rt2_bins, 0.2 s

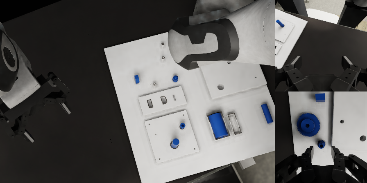R 487 -296 64, 1 0 -100, -99 15 -1, 40. L 421 119 189, -46 -12 -88, -26 97 0, 85. Camera 168 33 1017, 28 -13 -95, -42 -91 0

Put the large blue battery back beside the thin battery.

0 105 135 129 121 131 127 23 128 128 128 128 128 128 0
